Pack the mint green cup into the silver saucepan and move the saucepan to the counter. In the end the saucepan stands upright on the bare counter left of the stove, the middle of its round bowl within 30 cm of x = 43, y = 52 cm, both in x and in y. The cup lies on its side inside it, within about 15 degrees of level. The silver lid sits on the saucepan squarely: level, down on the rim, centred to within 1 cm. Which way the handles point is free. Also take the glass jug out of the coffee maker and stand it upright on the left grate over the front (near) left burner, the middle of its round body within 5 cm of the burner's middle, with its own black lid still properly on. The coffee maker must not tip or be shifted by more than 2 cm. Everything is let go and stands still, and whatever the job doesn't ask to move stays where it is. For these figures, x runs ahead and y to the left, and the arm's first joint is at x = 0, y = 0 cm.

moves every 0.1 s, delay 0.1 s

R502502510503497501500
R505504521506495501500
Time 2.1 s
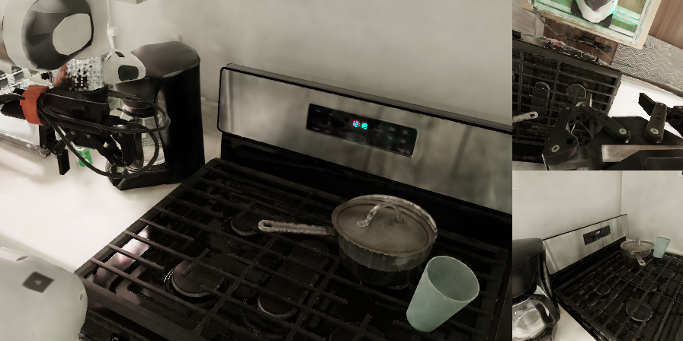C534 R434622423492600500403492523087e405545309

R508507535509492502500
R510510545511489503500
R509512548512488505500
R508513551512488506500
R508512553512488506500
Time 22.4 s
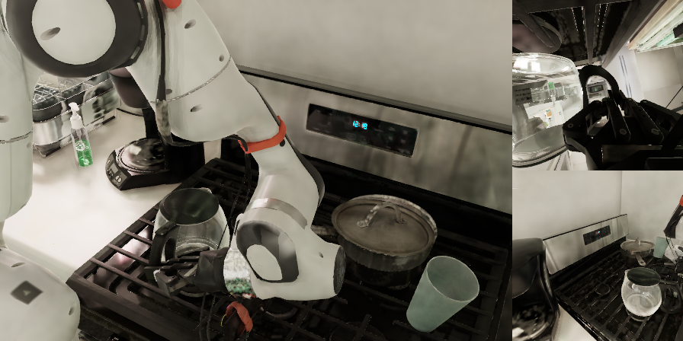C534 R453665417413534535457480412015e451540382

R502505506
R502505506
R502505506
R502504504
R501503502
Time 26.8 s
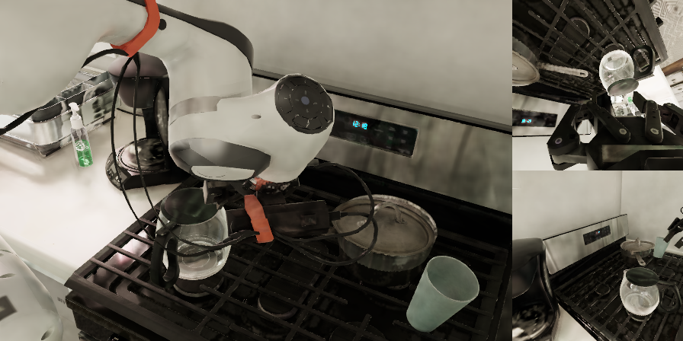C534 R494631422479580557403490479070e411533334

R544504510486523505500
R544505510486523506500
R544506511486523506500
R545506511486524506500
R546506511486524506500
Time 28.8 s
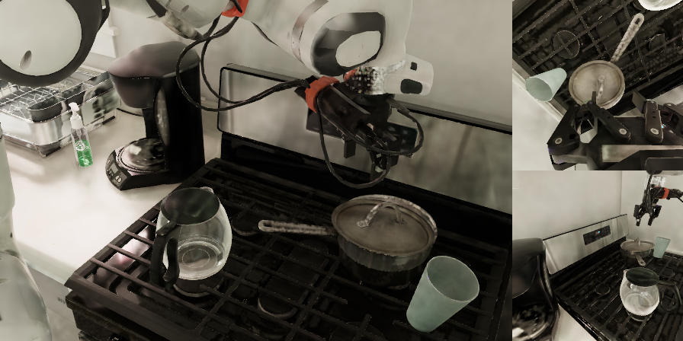C534 R548627442506599512453492588070e445535370

R516507499492508505500
R515506498492508505500
R514506498492507505500
R514507498492507504500
R514508497493507504500
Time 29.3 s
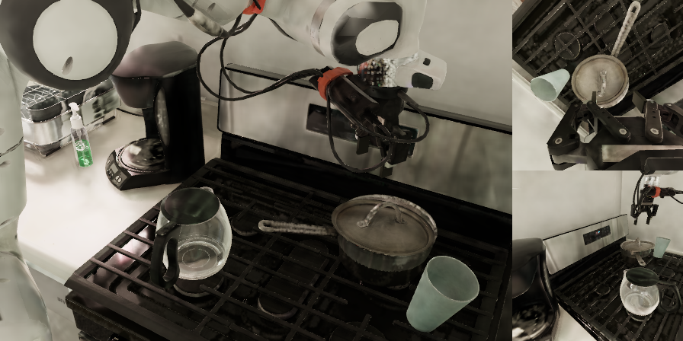C534 R553627443504600507463495593070e451537374

R513508496493507504500
R510508494493504504500
R508508493494502504500
R506508492495501503500
R504508492495501503500
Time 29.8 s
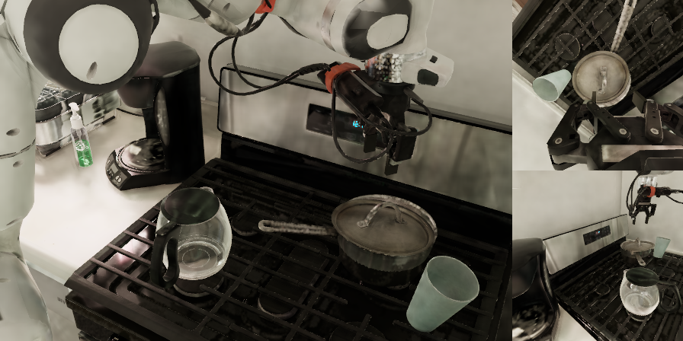C534 R556627445503600504468497595070e454540377

R503507491495501503500
R502507491495500503500
R503507493496500502500
R503505496
R502503498
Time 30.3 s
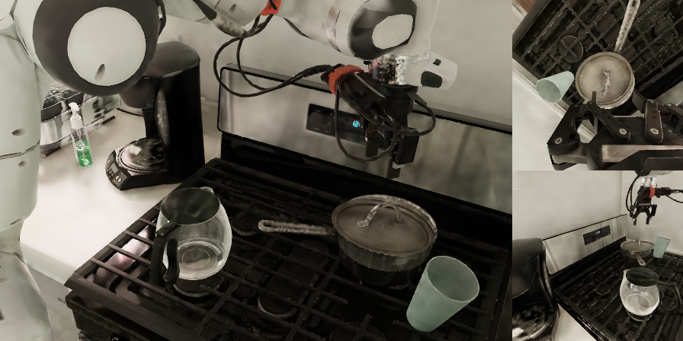C534 R556628443501600501469500595070e456541378

hold
hold
R498498500
R498499500
R498499499
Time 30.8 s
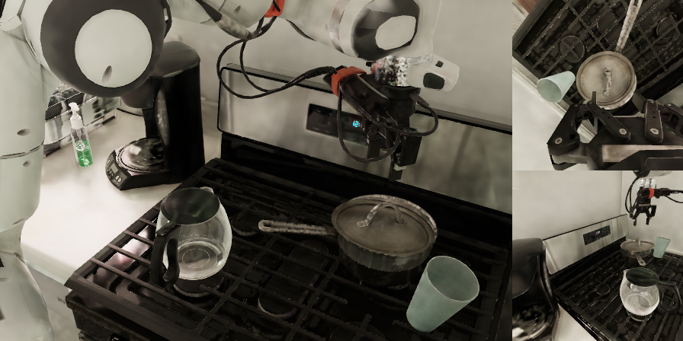C534 R557629443501600500469501595070e457541379

R498499499
R498499499
R498499499
R498499499
R498499499
R498499499
R498499499
R498499499
R498500499
R498501499
R498501499
R499501499
hold
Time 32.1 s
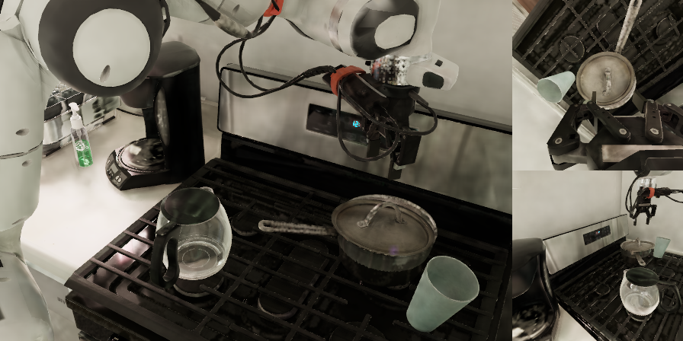C534 R557628443501600500469500595070e456541379

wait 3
R504511502498501502500
R507522503497501503500
R512535505494502505500
R517545508492503506500
R521546510492503506500
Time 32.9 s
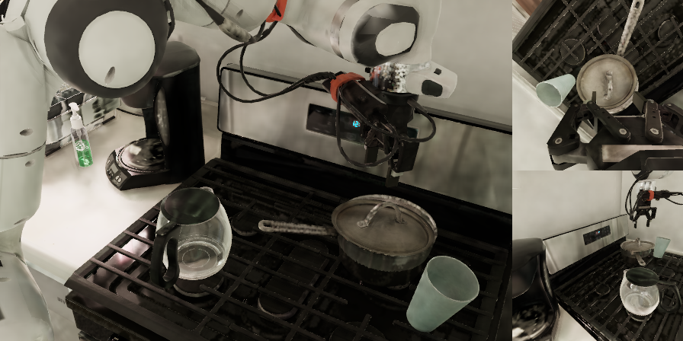C534 R556633442498600497469502595070e458543380

R521538512493503504500
R519532511494502503500
R516526508495502502500
R513521507496501501500
R511514505
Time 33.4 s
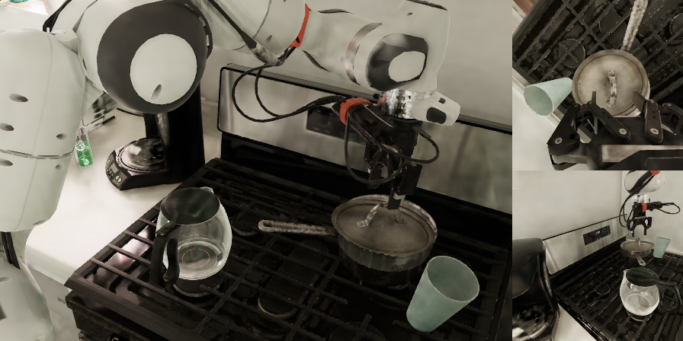C534 R559646444493599491471507595070e466550386

R510513504
R509512504
R508512504
R508512504
R508513504
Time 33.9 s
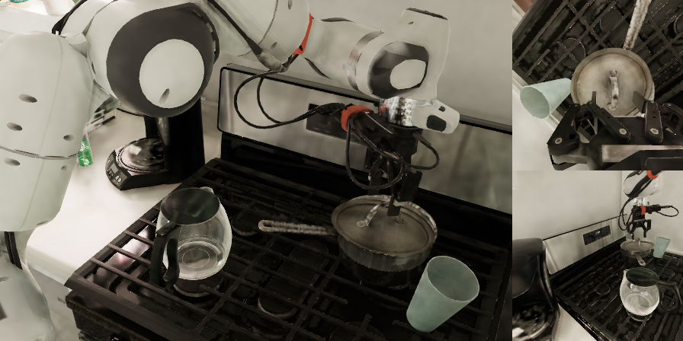C534 R559650443492599489471508595070e467552388

R508514504
R509513504
R509512505
R509512505
R509510506500501498460
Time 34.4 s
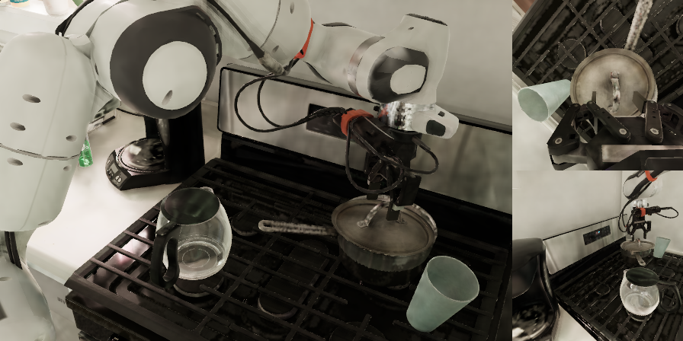C534 R559652443491599489471508595070e468552388

R509509506501501498460
R509508505501501498460
R509508505501501498460
R508508505500501499460
R506507505500501499460
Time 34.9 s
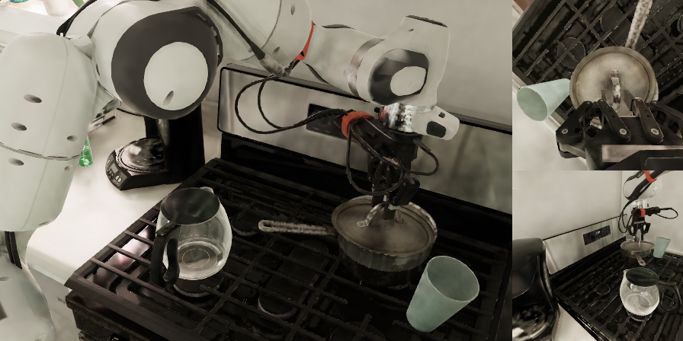C534 R560653443492599489471508595036e468553388

R505505505500501499469
R505502504500500499478
R504499503500500500486
R503499502500500500486
R503499501500500500486
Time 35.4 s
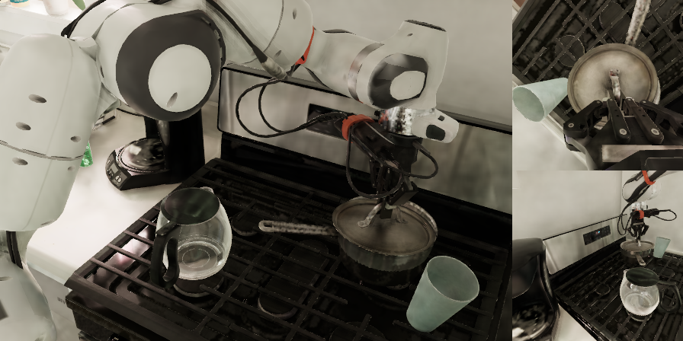C534 R561655444493599489472509596013e468554389

hold
hold
hold
hold
R498499499
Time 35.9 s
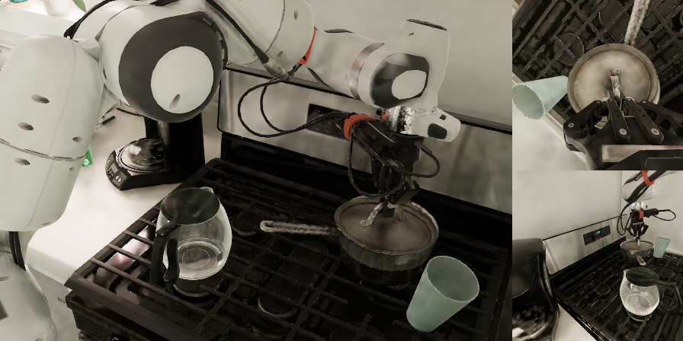C534 R562654445493599489472509596013e469555390

R498499499
R498499499
R498499499
R498499499
R498499499
R498499499
R498499499
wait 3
R499491500502500500490
R499483500503500499490
R496468501504500498490
R493454502506500496490
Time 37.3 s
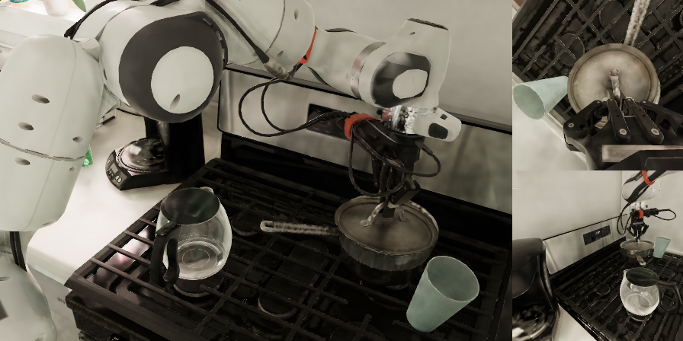C534 R562654444493599489472509596013e468554389

R480457511506501496490
R467465518506501497490
R457478522504502498490
R451490525503503499490
R451497526503504498490
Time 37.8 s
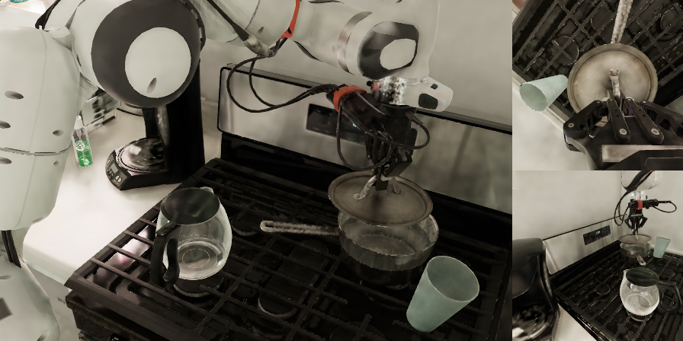C534 R557642450496600494473505596013e463549387

R453499527504504498490
R466499519504503498490
R467498518504503497490
R466498520504504497490
R461498524505504497490
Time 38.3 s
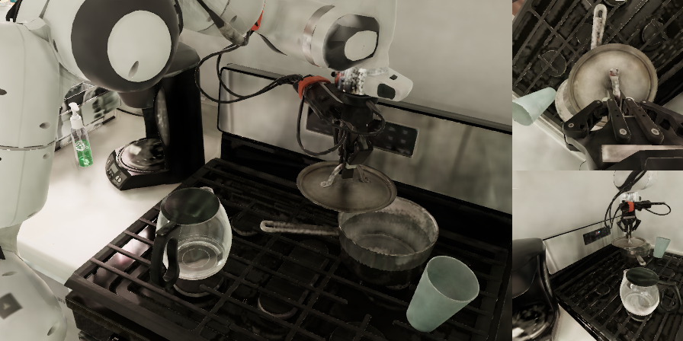C534 R543642460496600494476505597013e456546388

R467497520504503497490
R465497521504503497490
R464497522504503497490
R461497526505503497490
R469497520504503497490
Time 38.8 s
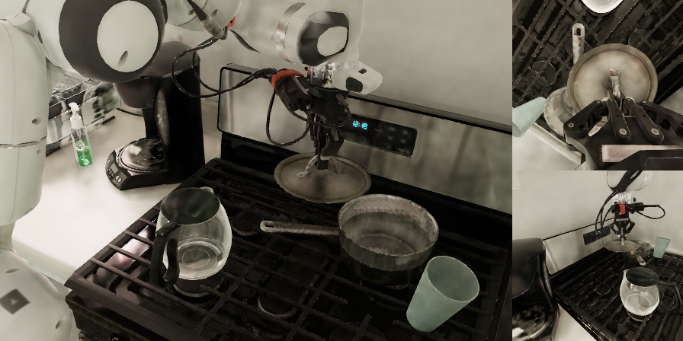C534 R532643469498600495480504598013e452544389

R468502520504503497490
R467508520504503497490
R465512522504503497490
R470524517504502497490
R478534512504502497490
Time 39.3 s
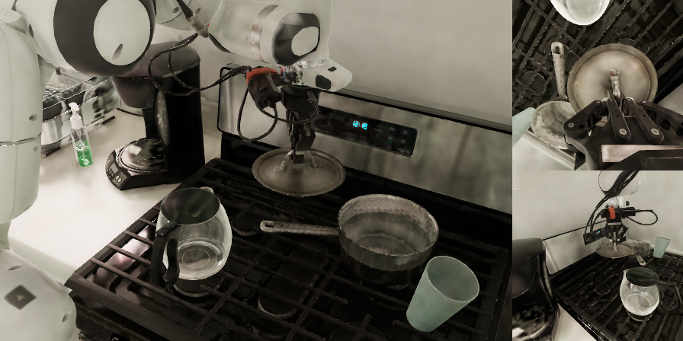C534 R521646478499600497483503598013e449543391

R486542506504502498490
R493533503503501498490
R497536502503501498490
R498538504503501499490e509507505
R498540504503501499490e510508506
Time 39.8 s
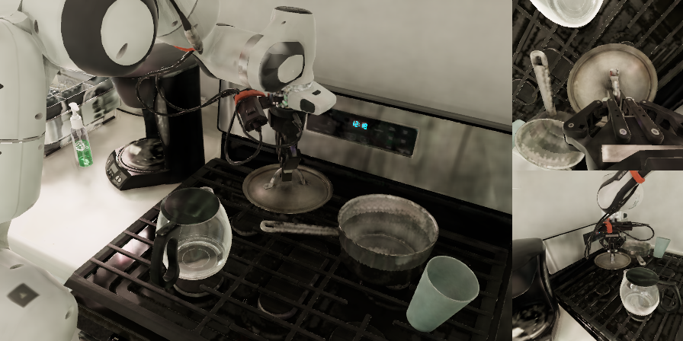C534 R517659479500600497484503599013e449545394

R497534504503501499490
R499530503503500498490
R499525503503500498490
R499520503503500498490
R498517503503500498490
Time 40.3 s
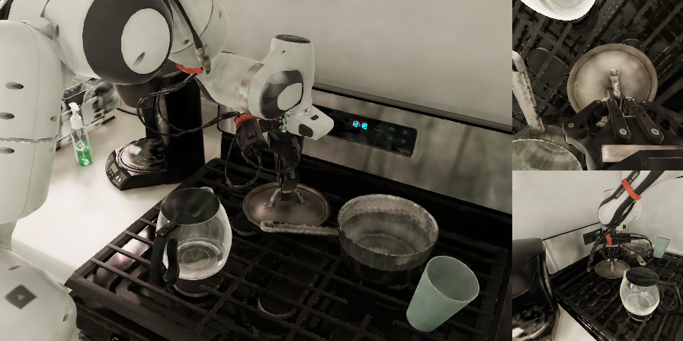C534 R516671479499600497484503599013e452549397

R498513503503500498490
R498510503503500498490
R498509503503500498490
R498509503503500498490
R498510503503500498490
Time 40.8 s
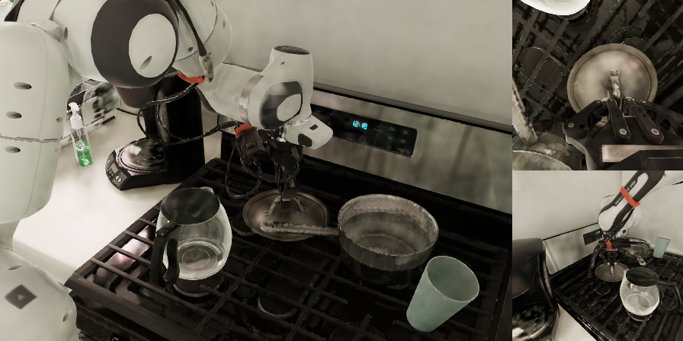C534 R516676480499600497484503599013e453551399

R498510502503500499490
R498507502503500499490
R498504502503500499490
R498502503503500499490
R497502503503500499490
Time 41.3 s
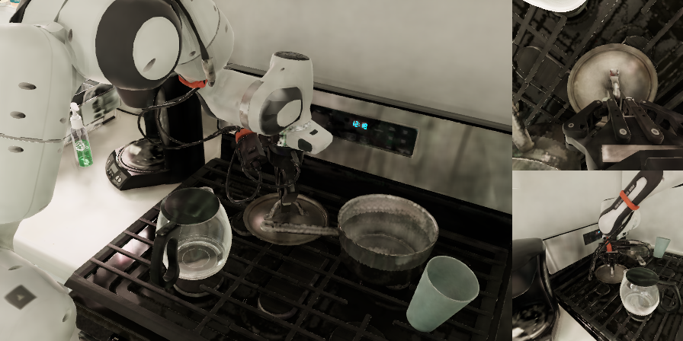C534 R517679480500600497484502599013e454551400

R497501502
R498500500
R498500499
R498500499
R498500499
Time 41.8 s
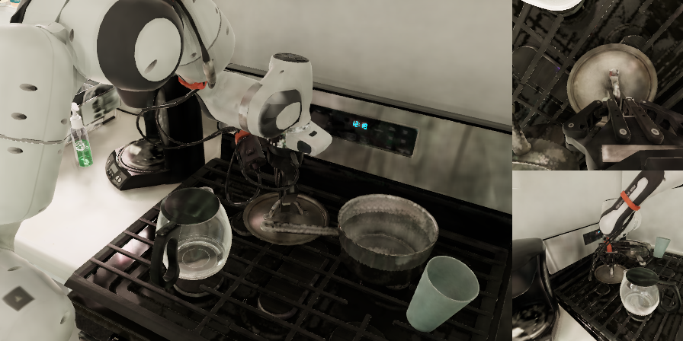C534 R516679480500600500484500599013e454551399

R498500499
R498500498
R499500498
R500500498
R500500498
R500500498
R500500498499500500526
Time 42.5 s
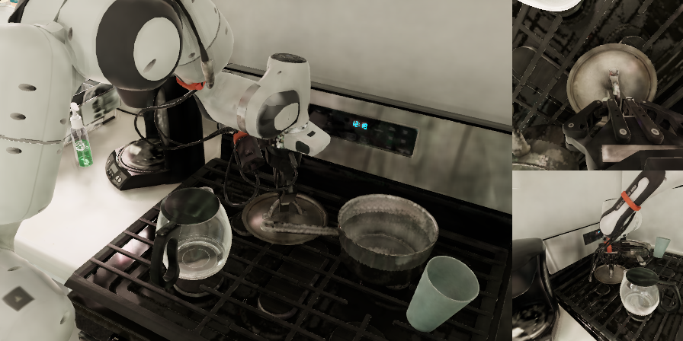C534 R516679481501600501484500599013e454551399

R500500498499500500526
R500500498499500500526
R500499499500500500518
R501498501500500500509
R501498501
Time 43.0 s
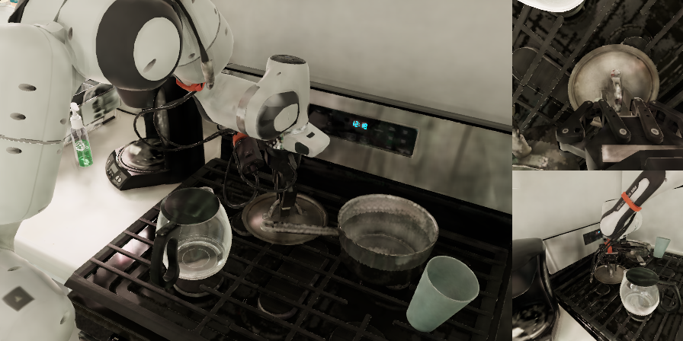C534 R516680480501600500484500599039e454551399

R501498501
R501498501
R501498501
hold
hold
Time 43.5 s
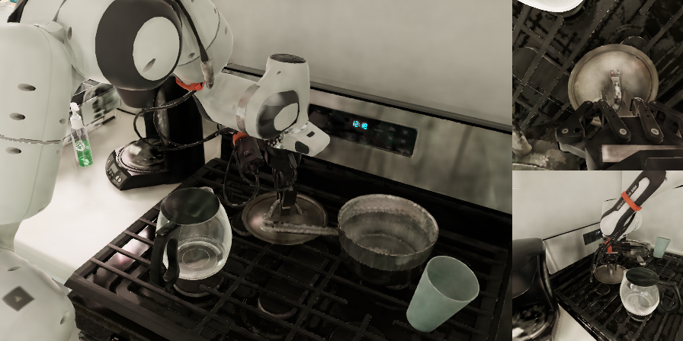C534 R516679480501600500484500599039e454551398

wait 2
R500491500
R500481500
R503464498500501500500
R505449495
R515442484499504497500
R524440473499506496500
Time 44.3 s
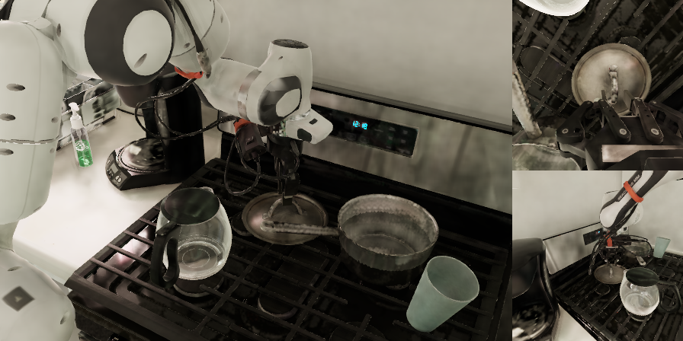C534 R517670480501600500485500599039e452548395

R533445463499509494500
R538451456499510493500
R536463457499510494500
R531472459499509495500
R527479463499508496500
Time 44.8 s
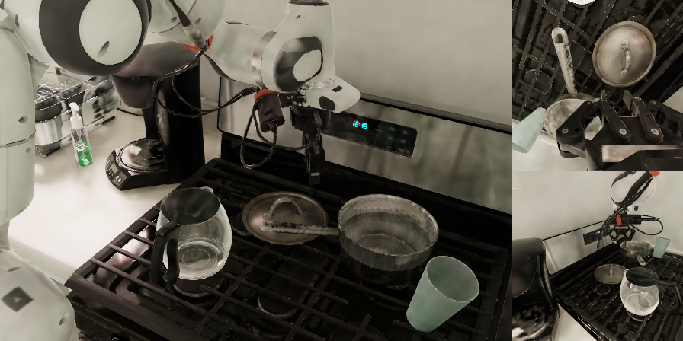C534 R531649468509600499496501600039e448541386

R517488474499505497500
R517490474499505497492
R520491472498505496492
R525490468498506496494
R520492474499505497500
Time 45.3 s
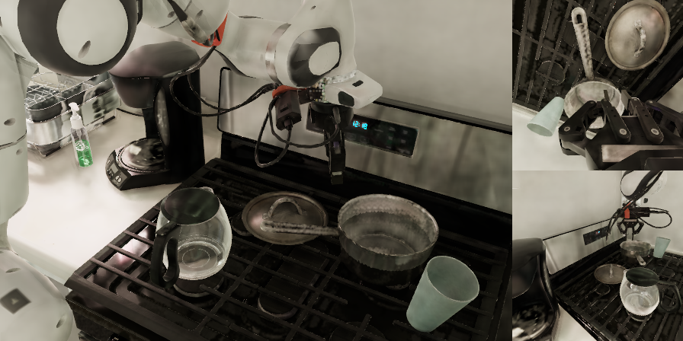C534 R541643457514599498504502600031e448539382

R521494472499505497500
R524495471499506496500
R528495467499506496500
R522497475500505496500
R524497474500505496500
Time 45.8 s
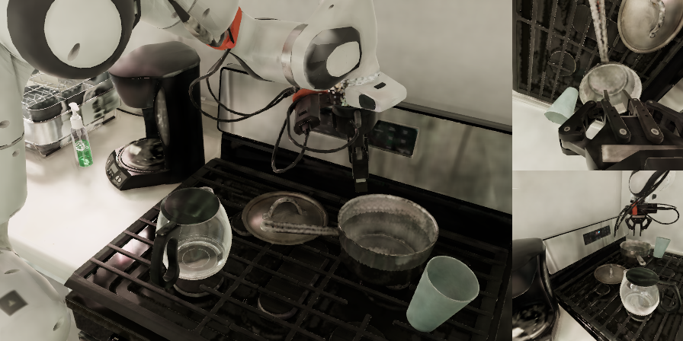C534 R551640446518598495512503599031e448538379

R527497474501505495500
R532496472501505494500
R526498478501504495500
R527498477501504495500
R530497477500504494500
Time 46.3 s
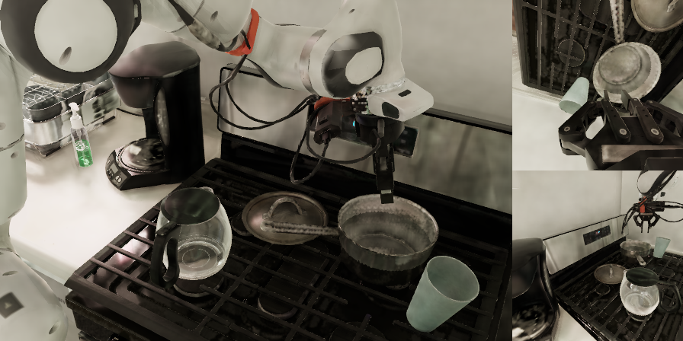C534 R560638435521597493520503598031e450538377

R535496473500505494500
R529498480500504495500
R531498479500504494500
R535498479500504494500
R538498477500505494500
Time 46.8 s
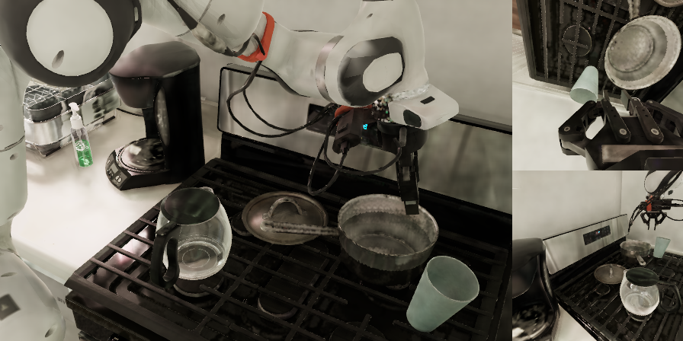C534 R569636425525596491526502597031e451538375

R534500481500504495500
R533501484500504495500
R531503488499503495500
R529503490499502495500
R527503492499502495500
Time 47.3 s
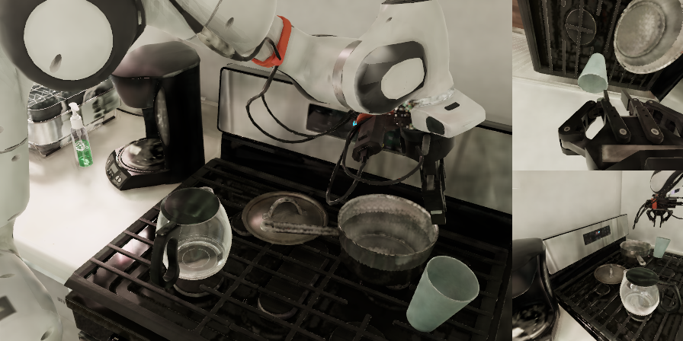C534 R577634416528595489532501595031e453538374

R525504493499502496500
R523504495500501496500
R521504496500501497500
R520504497500501497500
R520504497499500497500
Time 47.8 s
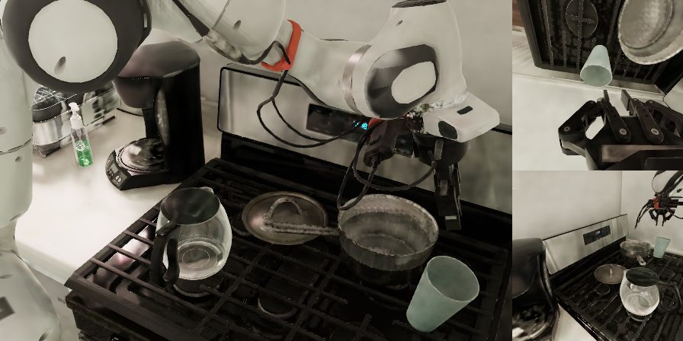C534 R581633412530595488535501594031e454539375

R520504497499500497500
R518505499500500497500
R516505501
R514505503
R513505504
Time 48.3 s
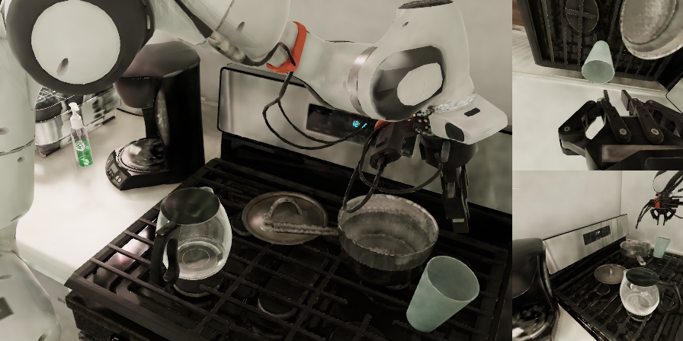C534 R583633410531594488536500593031e455540375

R513505504
R511505503
R508505502
R504503502
hold
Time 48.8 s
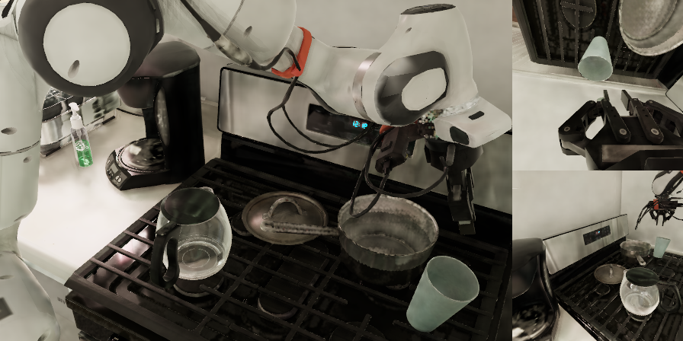C534 R586634411533594488536500593031e457541376

R499498501
R498497501
R497498500
R497499500
R496499499
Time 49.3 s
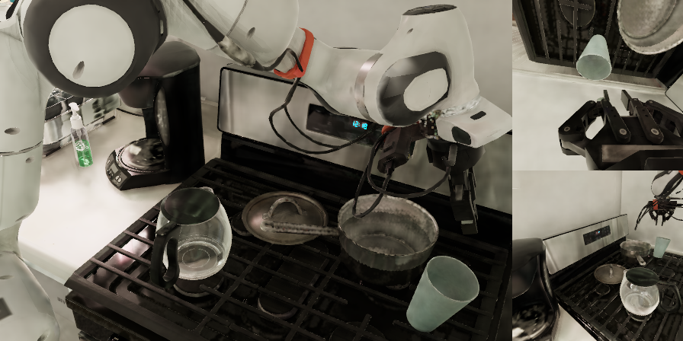C534 R587634411533594488536500593031e458541376

R496499499
R496499499
R496499499
R496499499
R496499499
R496500499
R496500499
R497501499
R497501499
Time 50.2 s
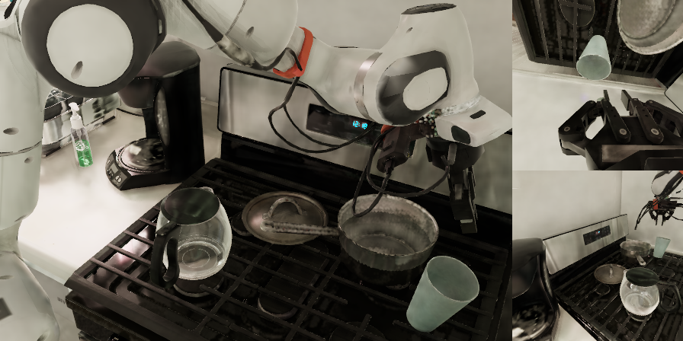C534 R587634411533594488536499593031e457541376

R498501499
hold
hold
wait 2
R501506500498499497500
R501512500497499494500
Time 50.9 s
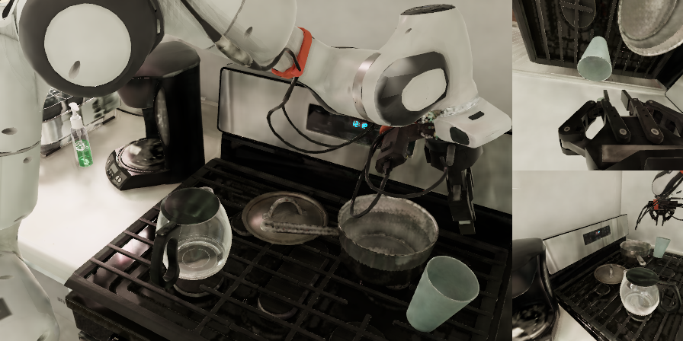C534 R586634411533594488535500593031e457541376

R502525500494498487500
R503535501493499481500
R502540502493499481500
R501540504495499483500
R504533504497499487500
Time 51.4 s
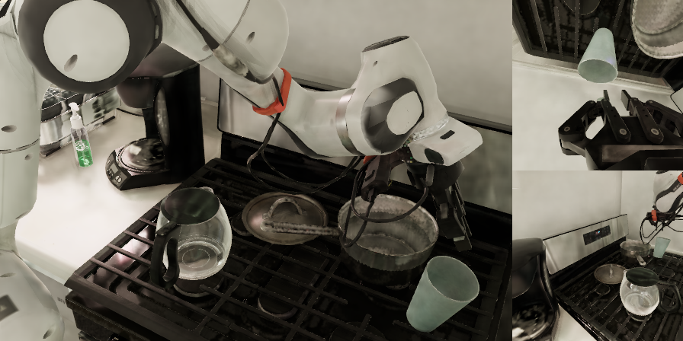C534 R586643410547586480533504594031e456541378

R507526504499500490500
R510521504500500493500
R511515504501501495500
R511513505501501496500
R510512505501501496500
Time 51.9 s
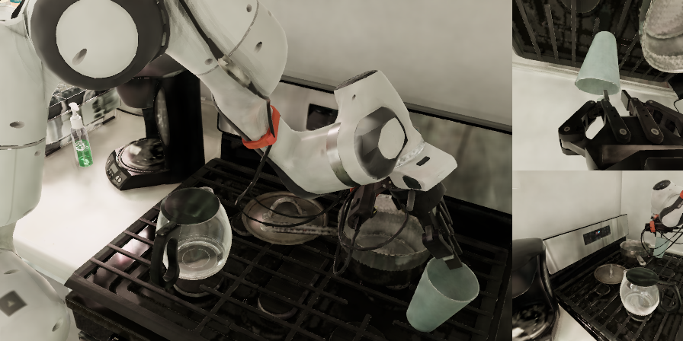C534 R585652410553582479532504595031e457543381

R511512505501500496500
R510509505501500496500
R510510505501500497500
R510510505501500497500
R510509505501500497500
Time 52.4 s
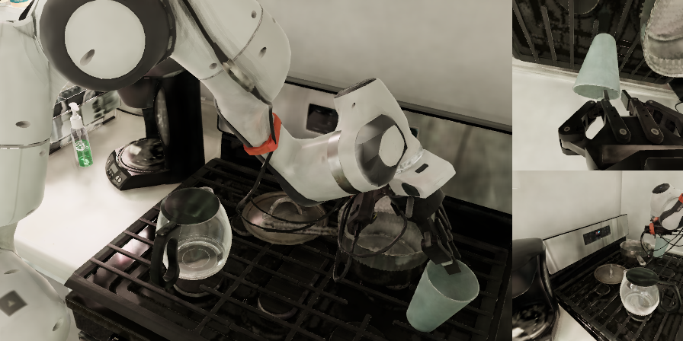C534 R585655410553582479532504595031e458544383

R510508505501501497500
R510507504501501497500
R510505504501501496500
R511503505501500496500
R511503505501500496500
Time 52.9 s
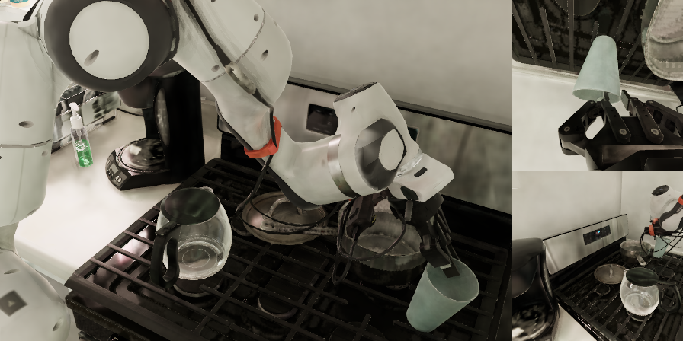C534 R585657410553582479532504595031e459545383

R510503504501500497469
R509503504500501497469
R508502503500500498472
R506500503500500498481
R504499502500500499490
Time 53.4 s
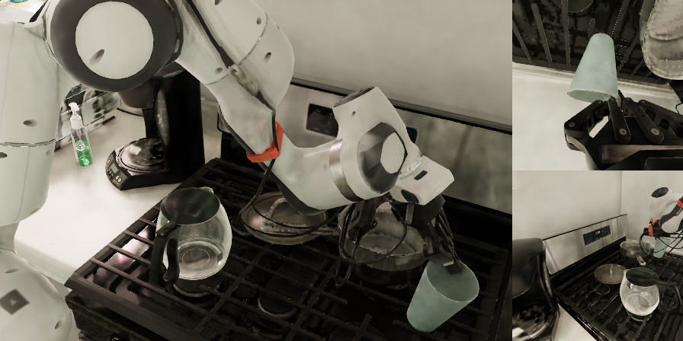C534 R587658411555581479532502595009e460546385

R502499500500500500493
R501499500500500500493
R500500499500500500493
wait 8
R499489500
R499479500
R499458500
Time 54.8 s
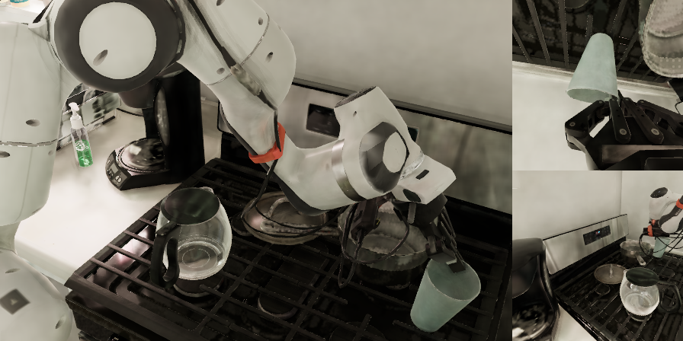C534 R588657412556580479532502595007e460546385

R497439499
R494426499500500503493
R490421501500499505493
R484438513504497512493
R481457523508494519493
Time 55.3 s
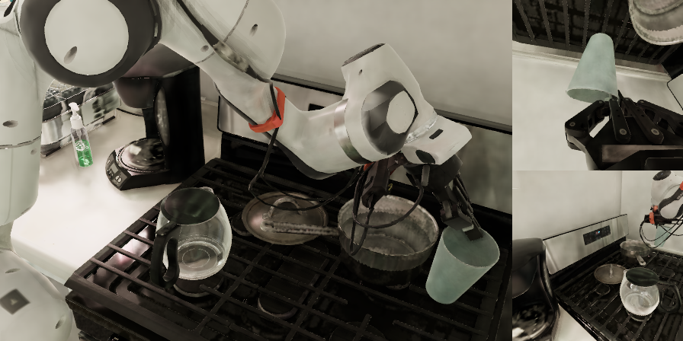C534 R591637412557579480533500594007e455541380

R480477531510492523493
R483489534511490525493
R485495536512490525493
R487497538512489525493
R490501541512489525493
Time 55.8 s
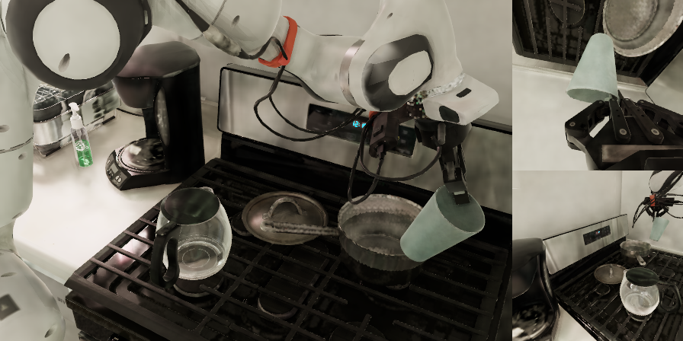C534 R585628421537593495527494596007e455540376

R491505544513489525493
R491513548513489525493
R491519550514488525493
R492523550514489523493
R493522547513489521493
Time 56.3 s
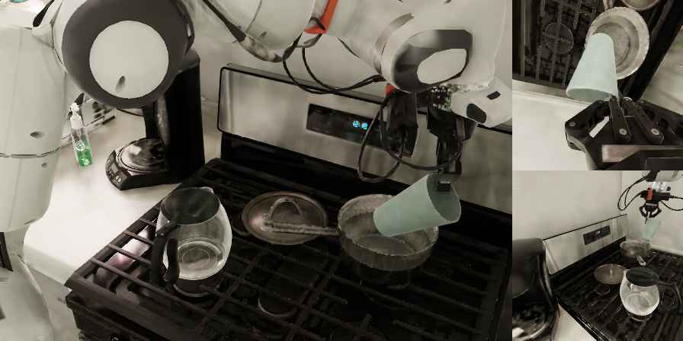C534 R581631434509599512521487597007e464547380

R494518541511490518493
R495509532509492513493
R495504528509493511493
R493501526508493510493
R492499525508494510493
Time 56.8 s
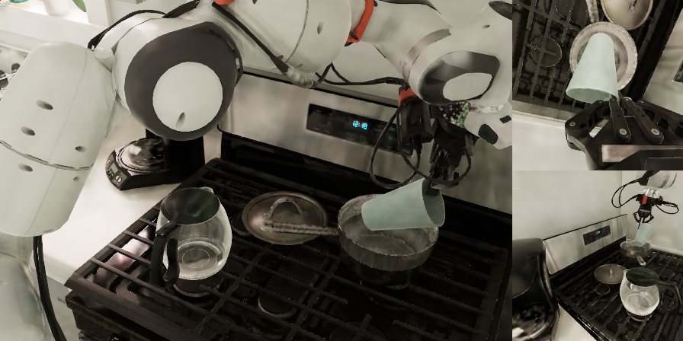C534 R580640443492598520518482597007e475557384

R492499523508494509493
R492499522508494508493
R492499521508494508493
R491498520507494508493
R491498520507495508493
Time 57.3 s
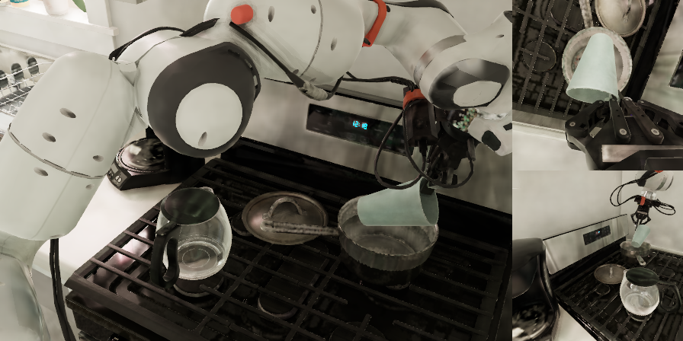C534 R580642447484596523517479596007e480562385

R492496518507495507493
R492495515506496505493
R493493513506496504493
R492491512506496504493
R491490512505496504493
